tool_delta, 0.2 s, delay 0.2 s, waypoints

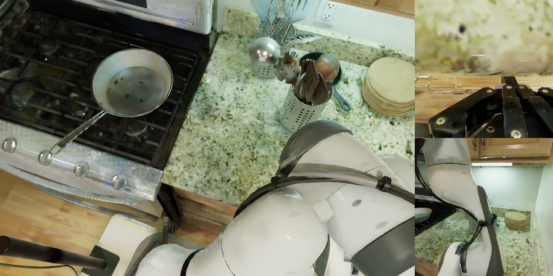R 347 1057 136, 17 85 50, 95 0 -32, 0. Camera 964, 0 91 42, 100 0 0

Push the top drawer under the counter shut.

R506498506500501500500
